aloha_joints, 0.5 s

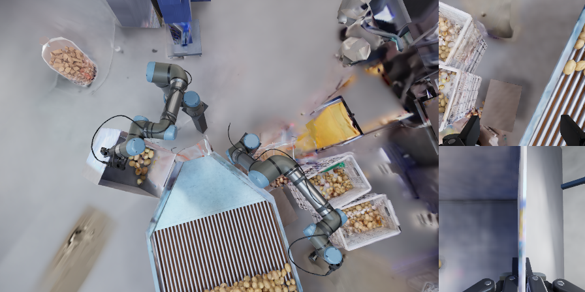R joints -62 -91 -67 -98 41 -2, 615 -317 600, 52 -58 -63, 18 -64 74, 6. L joints -17 -119 -51 -86 92 -6, 346 958 383, 7 27 -96, 98 -20 1, 88. Camera 363 248 1761, -13 -9 -99, -59 81 0
[-0.300, -2.079, -0.886, -1.494, 1.599, -0.101, 1.00, -1.074, -1.596, -1.162, -1.705, 0.723, -0.041, 0.07]

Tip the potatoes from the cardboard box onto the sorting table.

[-0.300, -2.079, -0.886, -1.494, 1.599, -0.101, 1.00, -1.068, -1.610, -1.139, -1.721, 0.723, -0.035, 0.00]
